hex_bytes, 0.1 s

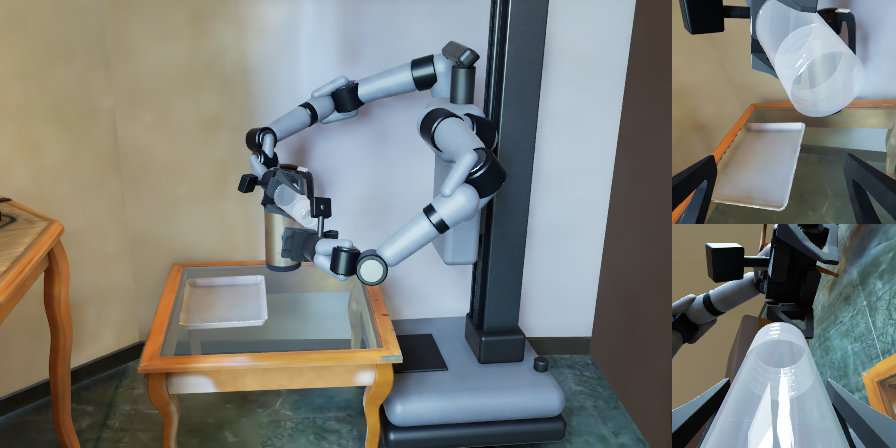R -95 555 1655, 52 20 -83, -36 93 0, 61. L -79 598 1549, -38 10 92, 91 20 36, 79. Camera 880, 0 34 94, 100 0 0

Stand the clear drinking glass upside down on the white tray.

8147FB816833828818C7B8267F57D081780C8051DA
